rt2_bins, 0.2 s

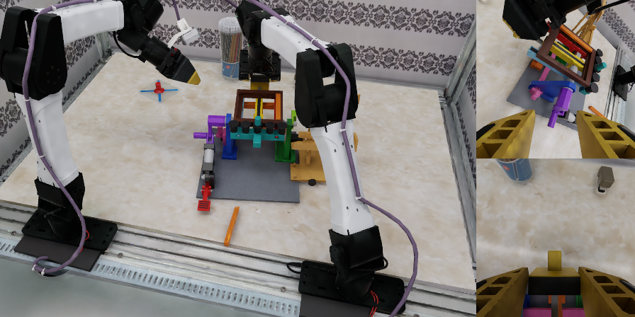R 477 -25 147, 51 7 -86, 16 -99 1, 49. L 348 112 207, 8 -78 -62, -77 -44 46, 41. Camera -433 -181 755, 69 17 -70, 23 -97 -1

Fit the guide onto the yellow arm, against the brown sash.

0 128 128 128 128 128 128 233 128 128 128 128 128 128 144
